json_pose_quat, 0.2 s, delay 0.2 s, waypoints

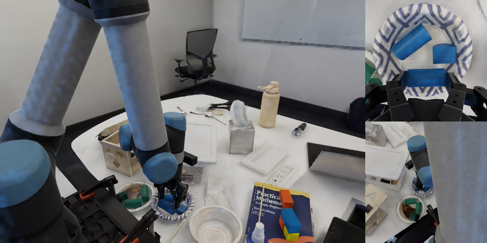R 349 -12 57, -17 -2 -99, 5 -100 1, 57. Camera -28 -458 641, 64 63 -44, 69 -72 -3
{"arm": {"position": [0.349, -0.012, 0.057], "rotation": [0.008, 0.996, 0.023, -0.084], "gripper": 0.057}}

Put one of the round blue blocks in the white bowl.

{"arm": {"position": [0.350, -0.106, 0.110], "rotation": [0.008, 0.995, 0.069, -0.075], "gripper": 0.045}}
